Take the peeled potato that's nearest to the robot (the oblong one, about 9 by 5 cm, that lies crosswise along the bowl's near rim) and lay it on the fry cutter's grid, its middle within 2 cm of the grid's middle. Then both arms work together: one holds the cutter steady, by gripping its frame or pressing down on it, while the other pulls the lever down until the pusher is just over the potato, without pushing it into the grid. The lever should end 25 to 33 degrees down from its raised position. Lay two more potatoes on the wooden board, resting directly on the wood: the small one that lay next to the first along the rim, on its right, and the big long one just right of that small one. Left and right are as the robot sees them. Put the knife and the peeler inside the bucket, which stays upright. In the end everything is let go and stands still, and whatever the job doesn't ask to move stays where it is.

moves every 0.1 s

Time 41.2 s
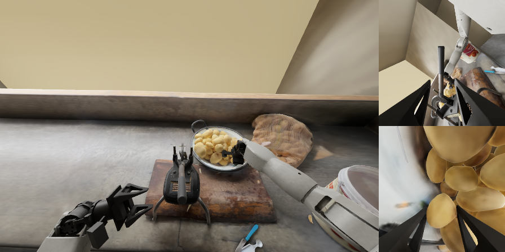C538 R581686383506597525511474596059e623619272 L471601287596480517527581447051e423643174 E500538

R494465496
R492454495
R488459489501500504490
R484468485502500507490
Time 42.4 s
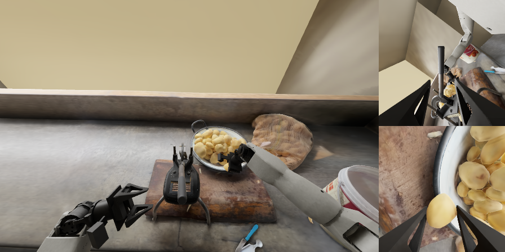C538 R561671359482596522517481597059e630625257 L471601287596480517527581447051e423643174 E500538

R486497480500500506490e497514481
R485503476499500506490
R478501473499500508490
R475495471500500510490
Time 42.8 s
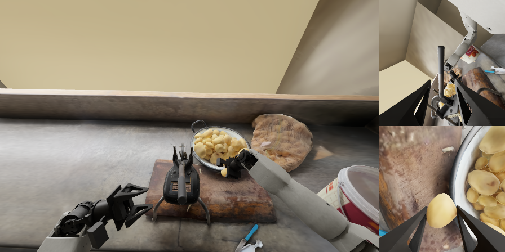C538 R554672349472594520519485597059e629630249 L471601287596480517527581447051e423643174 E500538

R485498480500500506490
R485500478500500506490e493514478
R481498476500500509490e490517473
R475497471500500511490
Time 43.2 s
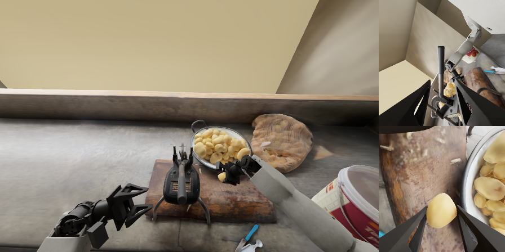C538 R548671341463590521522487597059e627635240 L471601287596480517527581447051e423643174 E500538

R482502477499499507490
R487510482499499505490
R490512487501500504490
R492510491501501504490
